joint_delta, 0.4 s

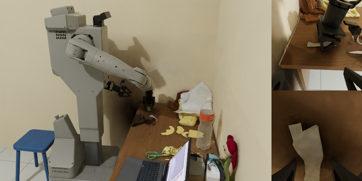R joints -69 -7 111 79 126 49 -17, 444 206 13, -2 22 -97, -100 -5 1, 52. L joints -57 4 2 -131 6 4 0, 276 241 115, 93 -1 -36, -1 -100 2, 89. Camera 547 -1752 881, -10 93 -34, 99 11 0

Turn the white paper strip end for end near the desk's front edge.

R482484484540489528510502
